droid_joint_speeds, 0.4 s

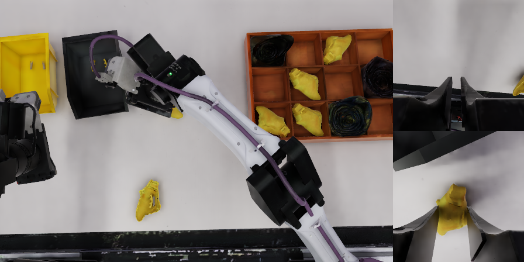R joints 42 145 127 -51 -12 -31, 393 79 22, 11 40 -91, 97 -25 1, 39. L joints -5 73 58 -59 -4 -13, 228 289 125, 26 4 -96, 16 -99 0, 12. Camera 155 -8 863, 19 0 -98, 0 -100 0

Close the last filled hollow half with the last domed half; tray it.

[0.18, -0.47, -0.62, 0.32, 0.28, 0.79, 1.00, 0.00, 0.00, 0.00, 0.00, 0.00, 0.00, 0.88]
